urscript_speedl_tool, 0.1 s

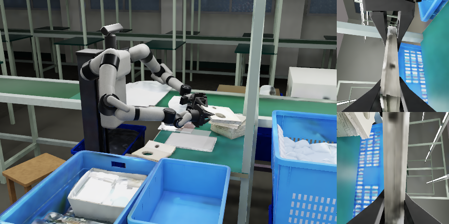R 218 624 1650, 90 17 41, 21 -98 -5, 16. L 196 614 1742, 39 13 -91, -21 98 5, 16. Camera 812, 0 34 94, 100 0 0

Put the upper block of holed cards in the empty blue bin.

speedl(in_tool([0.000, 0.000, 0.000, 0.00, 0.00, 0.00]), a=5) # right
rq_move(255) # right
speedl(in_tool([0.000, 0.000, 0.000, 0.00, 0.00, 0.00]), a=5) # left
rq_move(97) # left
